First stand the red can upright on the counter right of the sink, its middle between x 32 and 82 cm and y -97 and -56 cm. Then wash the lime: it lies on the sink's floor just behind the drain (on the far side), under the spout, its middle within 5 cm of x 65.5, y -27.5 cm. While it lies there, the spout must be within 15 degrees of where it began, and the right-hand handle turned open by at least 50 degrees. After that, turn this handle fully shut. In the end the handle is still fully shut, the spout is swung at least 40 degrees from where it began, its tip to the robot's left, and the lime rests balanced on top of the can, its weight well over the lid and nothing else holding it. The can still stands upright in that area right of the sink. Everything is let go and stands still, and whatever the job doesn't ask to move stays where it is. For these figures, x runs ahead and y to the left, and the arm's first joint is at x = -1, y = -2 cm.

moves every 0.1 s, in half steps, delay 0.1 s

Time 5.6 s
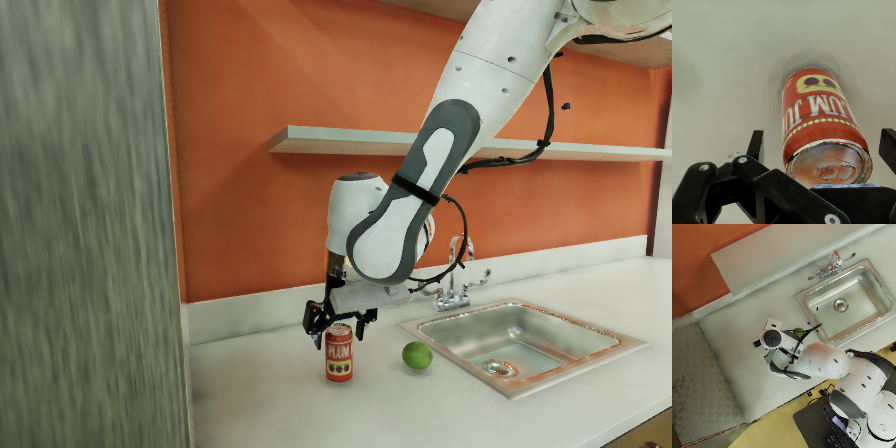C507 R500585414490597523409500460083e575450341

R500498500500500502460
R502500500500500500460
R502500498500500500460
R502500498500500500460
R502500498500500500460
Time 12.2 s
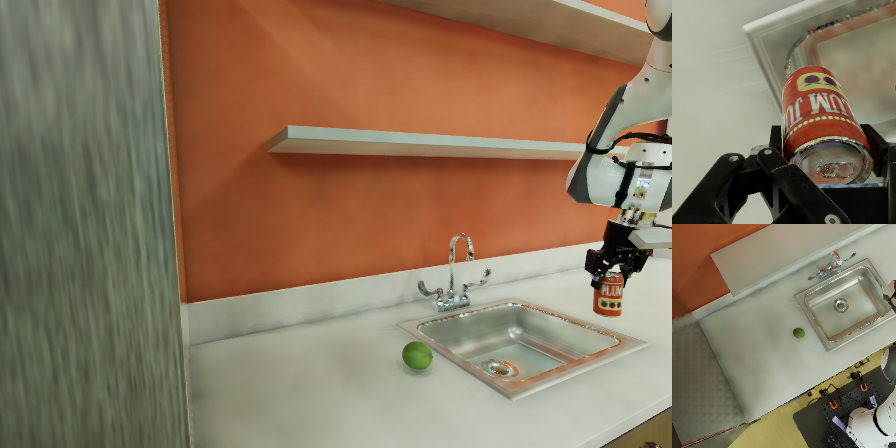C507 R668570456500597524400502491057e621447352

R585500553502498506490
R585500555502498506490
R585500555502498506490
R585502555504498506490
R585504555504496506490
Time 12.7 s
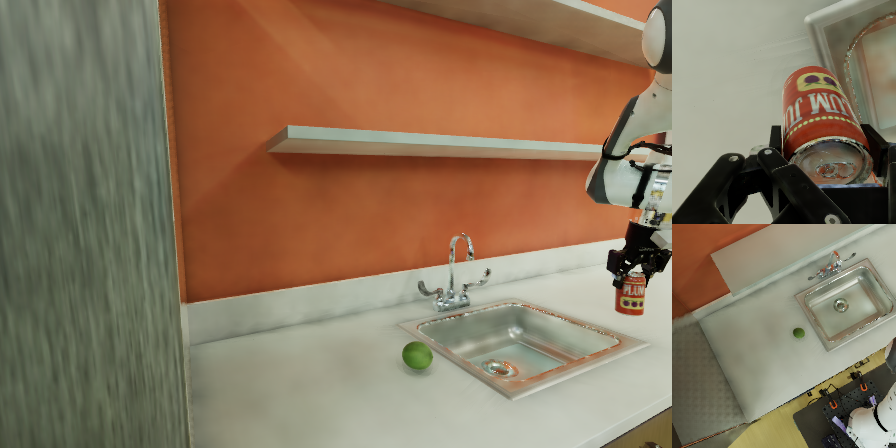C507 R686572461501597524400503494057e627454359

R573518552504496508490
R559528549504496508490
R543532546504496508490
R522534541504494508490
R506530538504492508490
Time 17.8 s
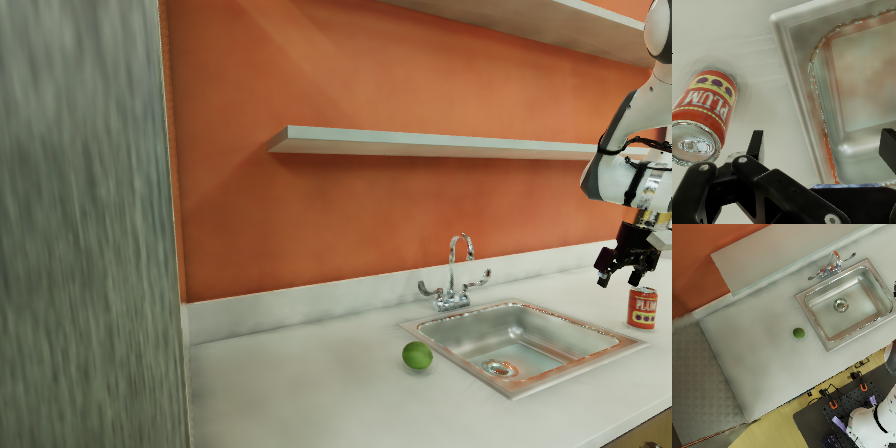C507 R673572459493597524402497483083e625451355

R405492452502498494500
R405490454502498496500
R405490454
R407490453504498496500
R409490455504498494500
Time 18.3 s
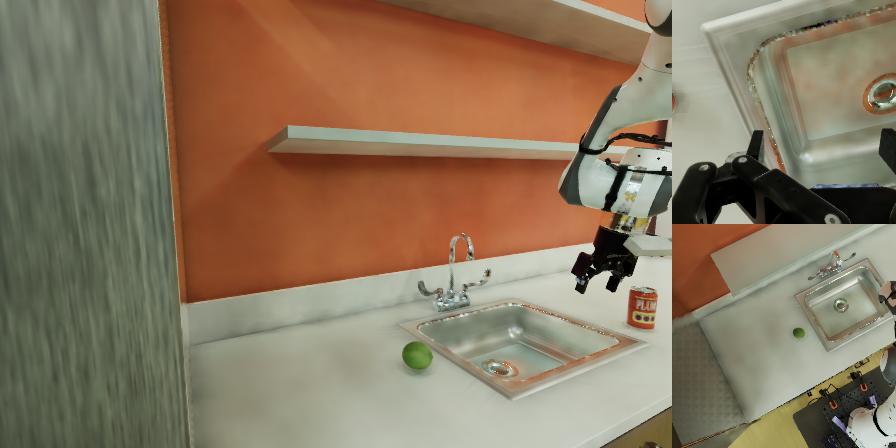C507 R655574453492597523402497480083e619446350

R409490455504496494500
R407490455504496496500
R407490457504498496500
R409490457504498496500
R411490459504498496500
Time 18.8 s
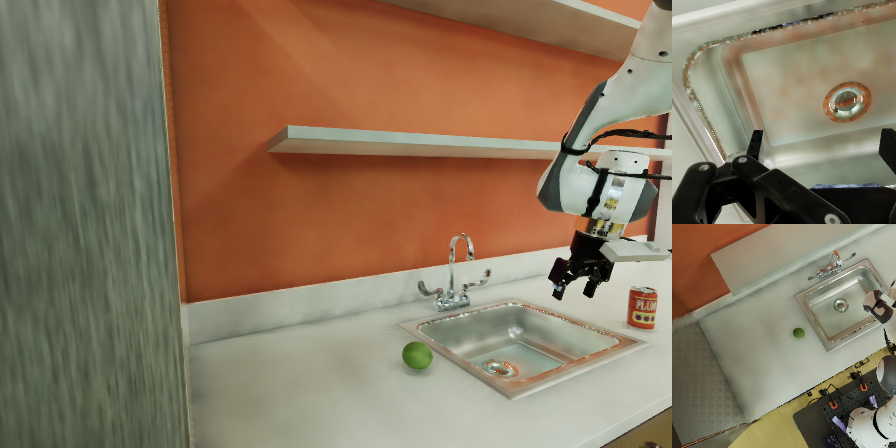C507 R638575448492597523403497476083e615442345

R411488459506498496500
R411488459506498496500
R411488459506498496500
R412490461506496496500
R412490461506496496500
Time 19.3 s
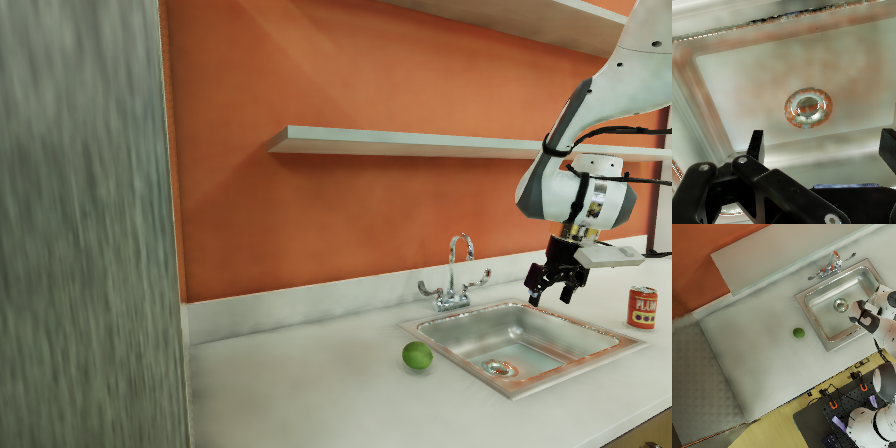C507 R621577442492597522404498473083e611440341

R412490463506496498500
R412490463506498498500
R412490463506498498500
R412490463506498498500
R412488463506498498500
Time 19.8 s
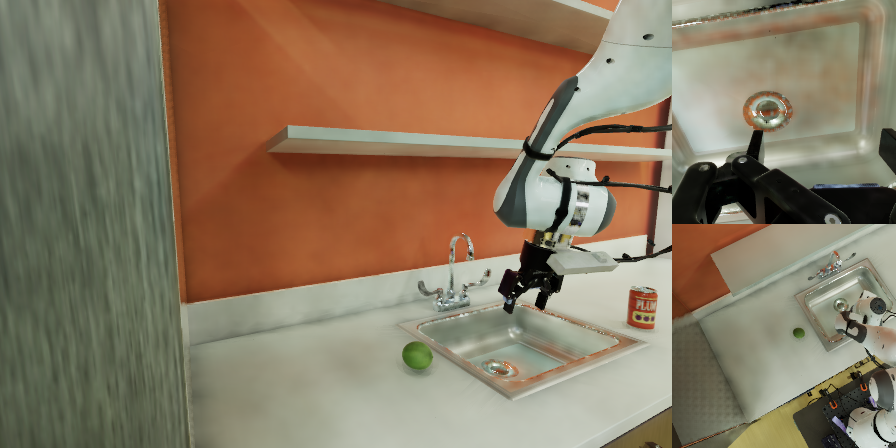C507 R603578437491597522405498470083e607439338

R412488465506496498500
R412488465506496498500
R412490467506496500500
R412490467506498500500
R412492467508498500500
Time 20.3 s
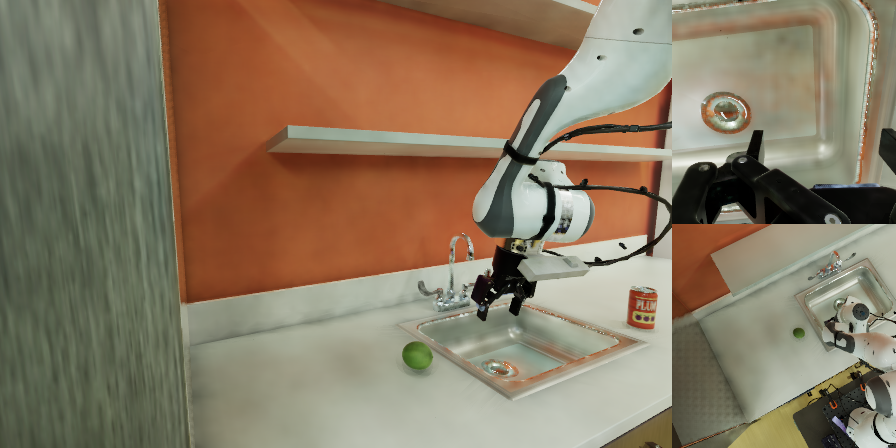C507 R586580432491597521406499466083e603439336

R412492467508498500500
R410492467506496500500
R410494467506496500500
R412494471506496502500
R412496471506498502500
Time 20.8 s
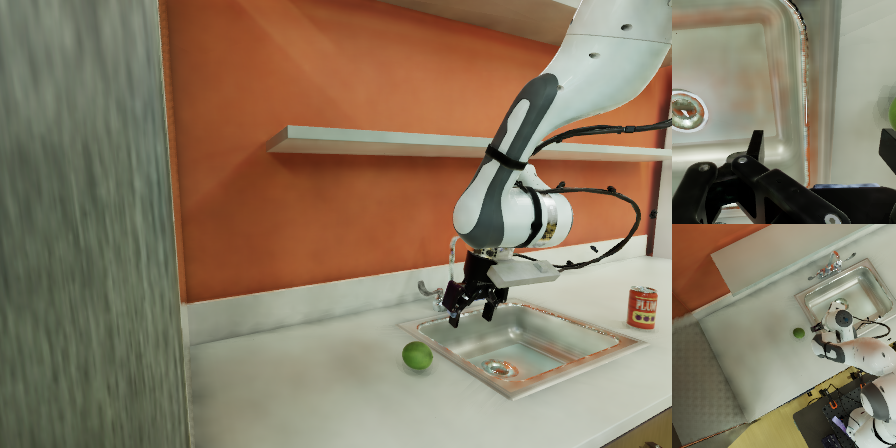C507 R569580426491597521407499463083e599439335

R414498473506498502500
R420502477506498500500
R437502484506498500500
R449502491506498500500
R458500498506500500500
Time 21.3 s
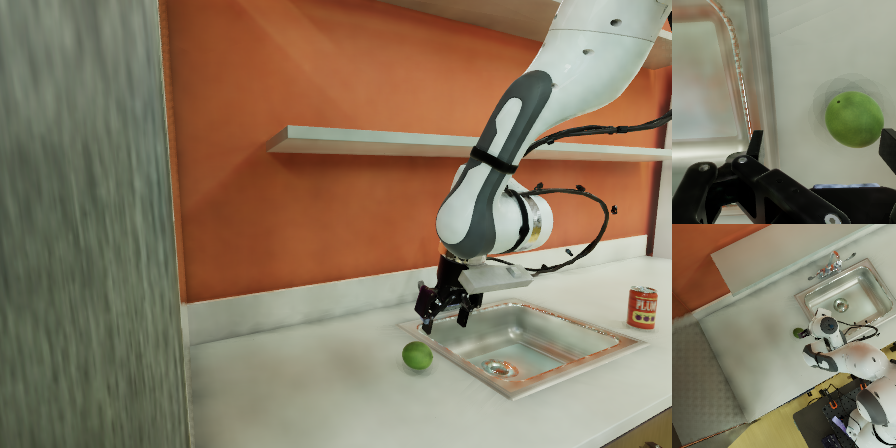C507 R554581420490597521408499460083e595439333

R462500502506500500500
R464498504506500502500
R466498506506500502500
R477498509506500502500
R477498509506500502500
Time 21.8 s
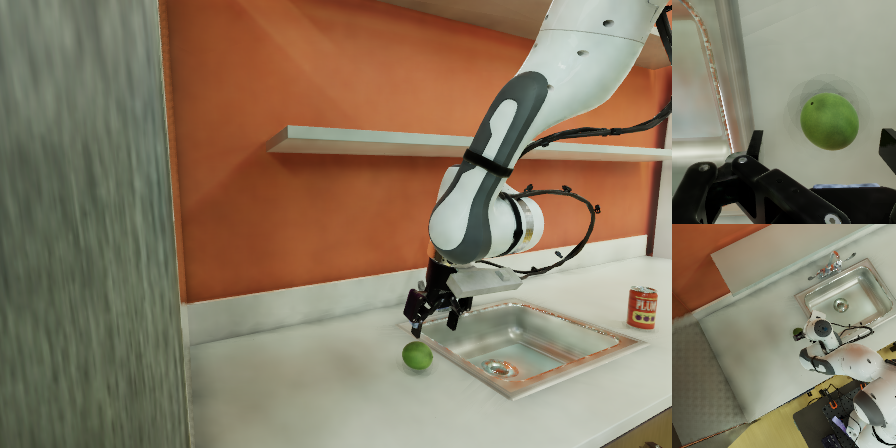C507 R548581418490597521409499459083e593439333

R476498507506500502500
R472498506506500502500
R470498506506500502500
R474496508506500502500
R483496509506502500500
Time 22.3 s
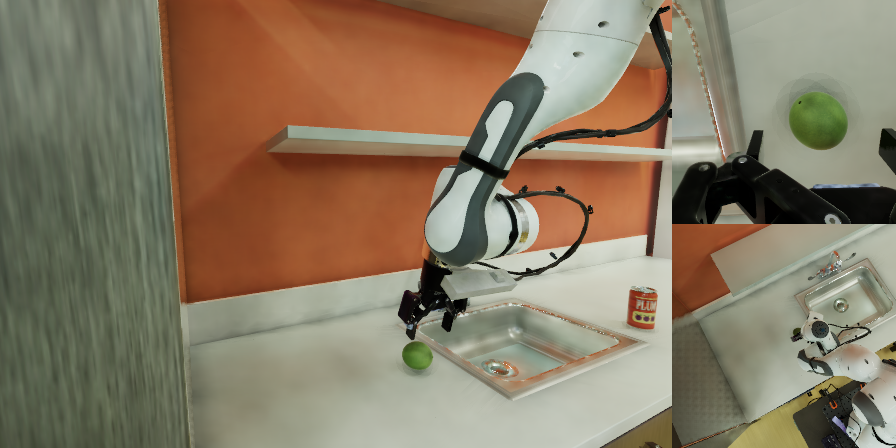C507 R546582417490597521409499459083e592440333

R487496511506502500500
R491496511
R491496511
R493496510
R492496508
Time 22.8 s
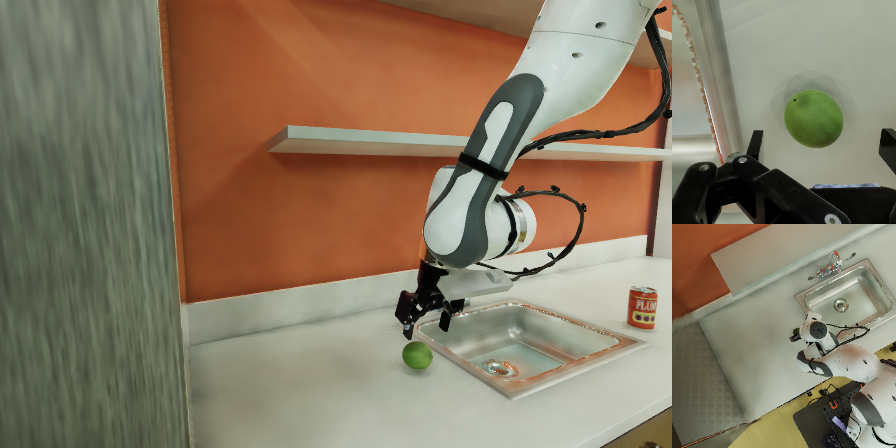C507 R544582417490597522409500459083e591440333

R494498506
R496500502
hold
hold
hold
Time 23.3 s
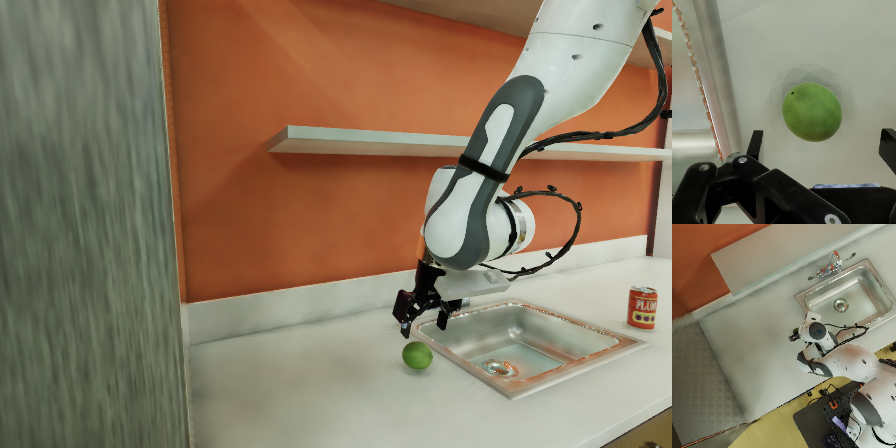C507 R543581418490597523409500459083e590440334

R500514502
R498528506
R495546510
R493556512
R491554513
R491548513
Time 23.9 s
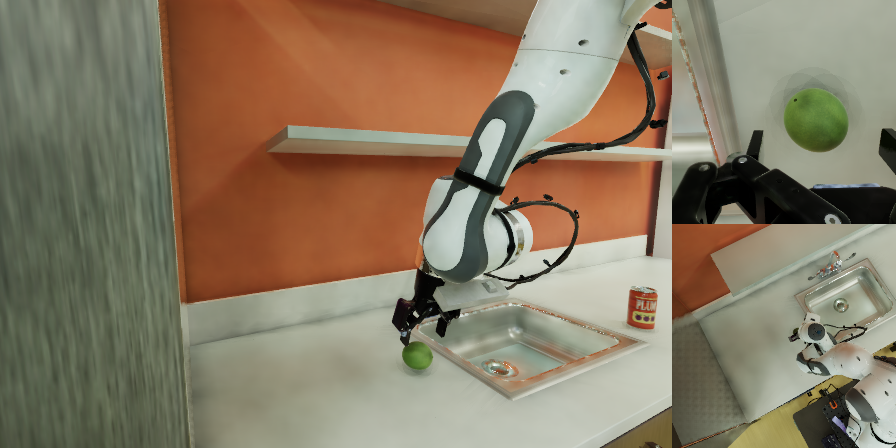C507 R543587419491597524409501459083e587443337

R491540511
R491532511
R492528508
R494522506
R494520504
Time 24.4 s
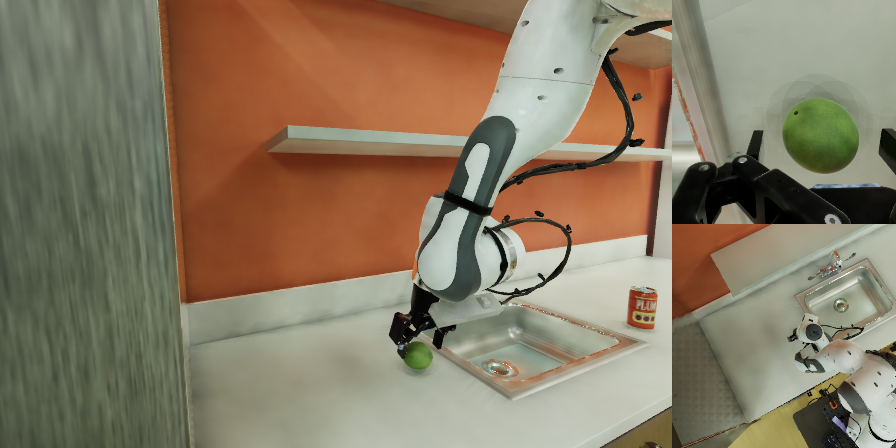C507 R542594421491597524409502459083e583447342

R494520504
R494520504
R496514502
R498510502
R498504500
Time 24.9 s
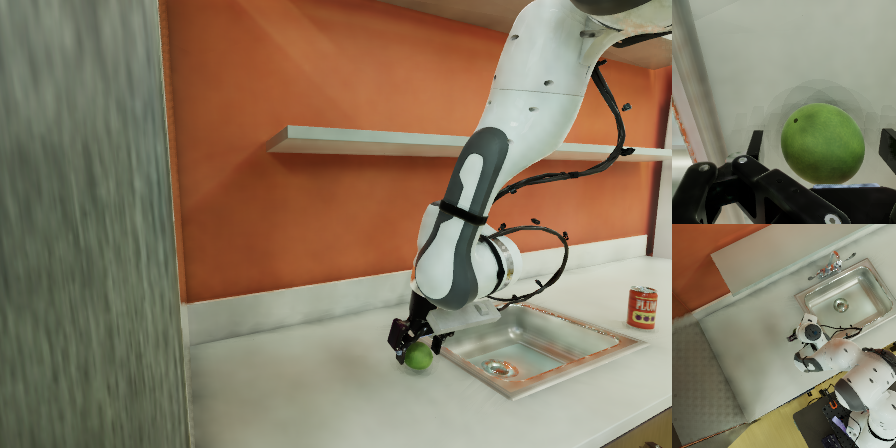C507 R542597422491597524409502459083e581449345

hold
hold
hold
hold
R500500500500498502460
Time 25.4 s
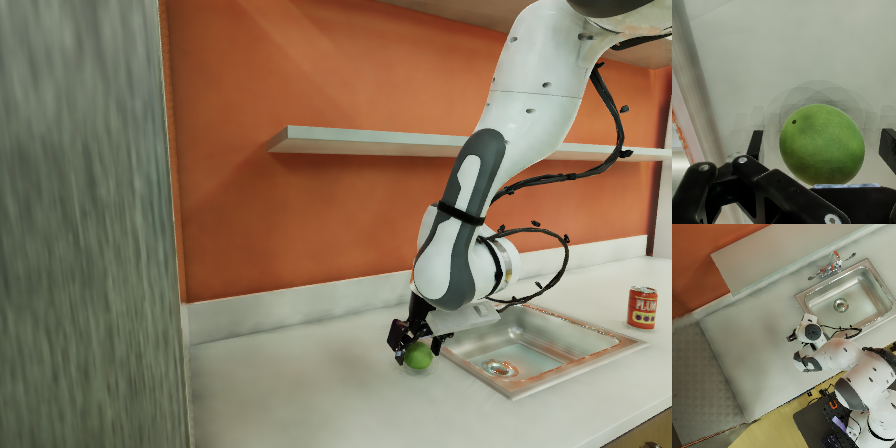C507 R541597422490597524408501460083e581449345

R500500500500498502460
R502500500500498500460
R502500498500500500460
R502500498500500500460
R502500496500500500460
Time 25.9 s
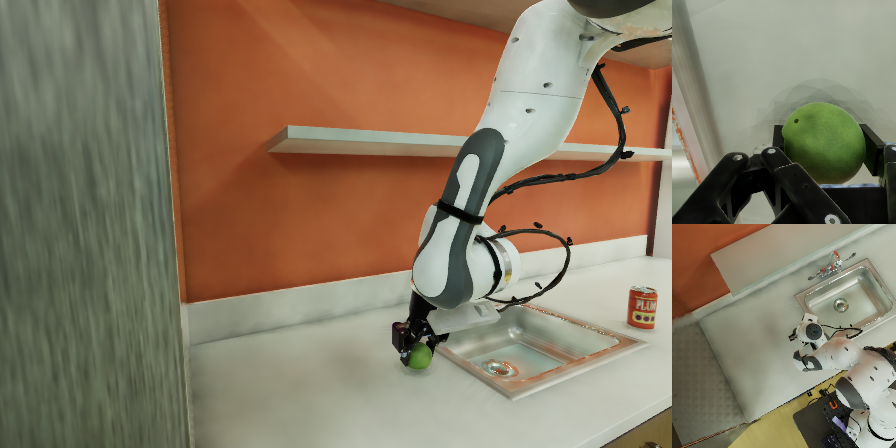C507 R541597422489597524409500459053e582449346

R502500496500500500460
R502500496500500500460
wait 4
R502482498
R504462498
R515440509
R527418518
R548422535
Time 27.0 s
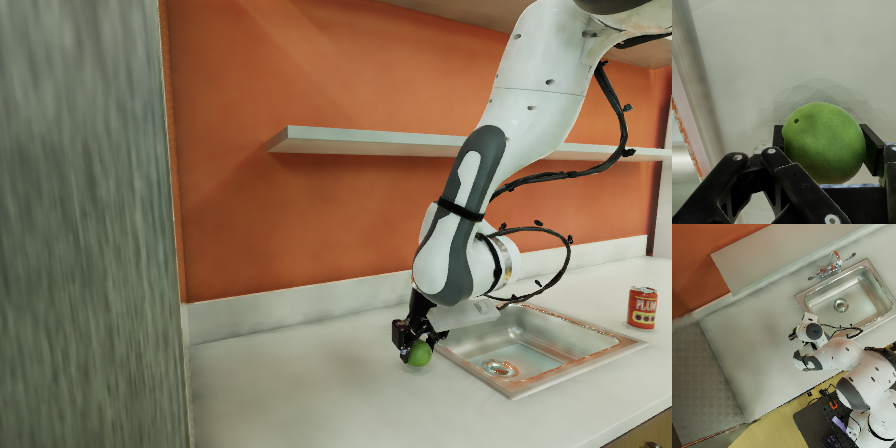C507 R541595423489596525409500459053e583448345

R565432546
R575454554
R576472558
R570482560
R564486564
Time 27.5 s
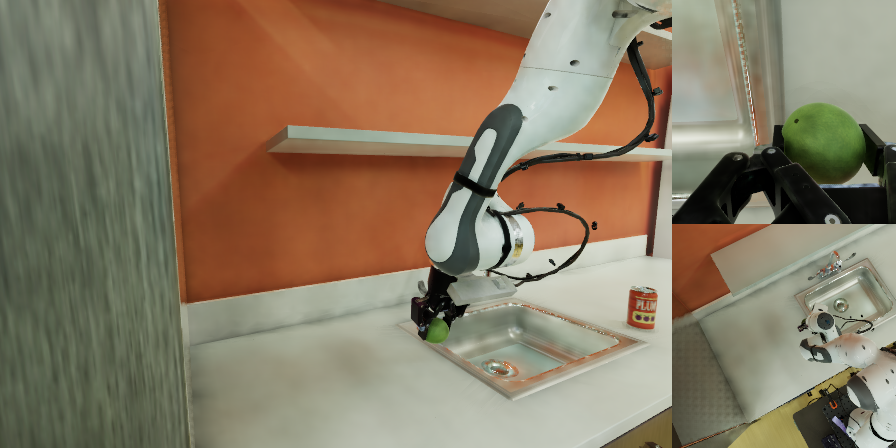C507 R554587432489596525409500460053e591445344

R560488571
R559492575
R559496577
R559500579
R559504579
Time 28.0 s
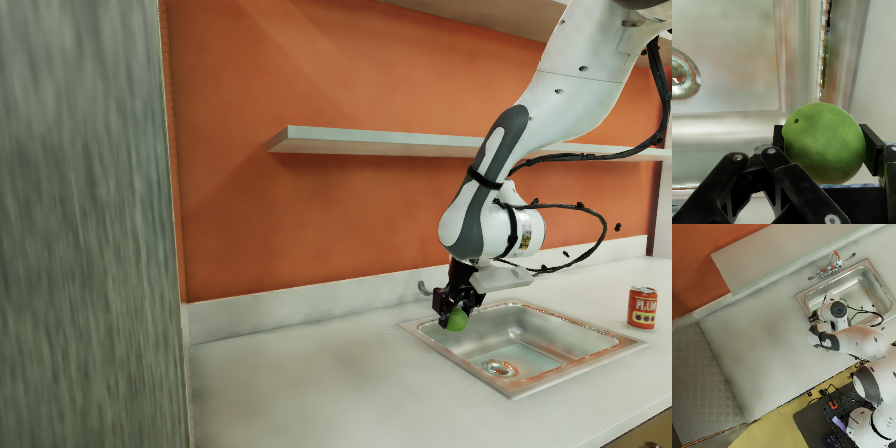C507 R568586443490596525409501460053e597446348

R559506579
R557512579
R557518579
R555526579
R555534577
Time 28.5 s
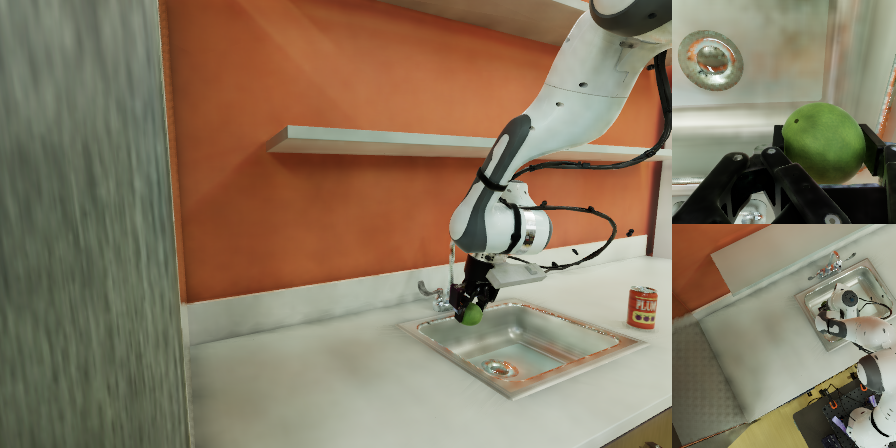C507 R581588454490596525409501460053e602450355

R555542575
R553548575
R550554573
R548558571
R546562569
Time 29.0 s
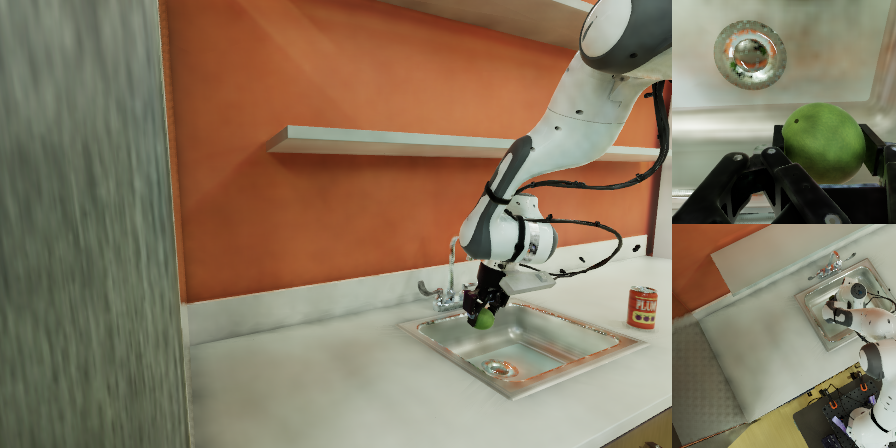C507 R593596464490596525409501460053e607458364

R544564570
R538570570
R532574568
R522576563
R511574557
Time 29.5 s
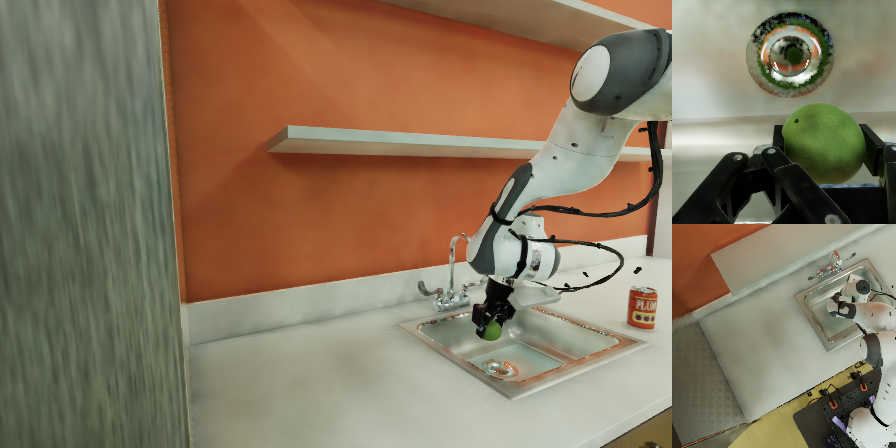C507 R602608473490596524409501460053e612469373

R505564550
R499552544
R496542538
R496532534
R496526530
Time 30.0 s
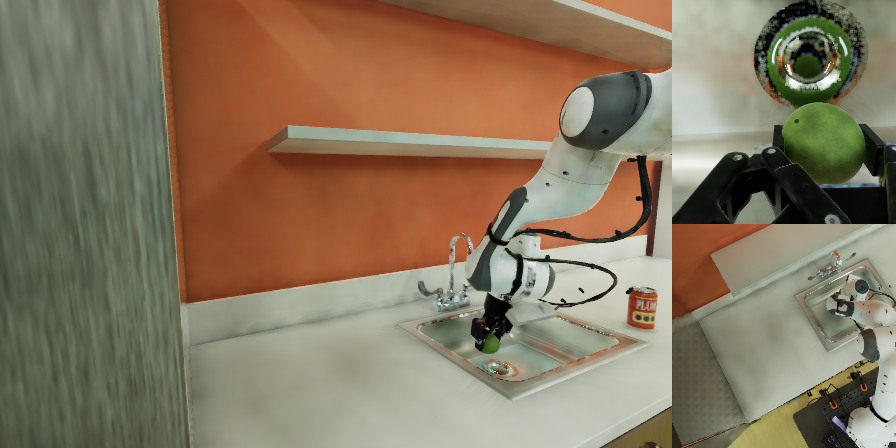C507 R603620478490597524409500460053e613480379

R498520526
R497518522
R497518520
R497518518
R499516516
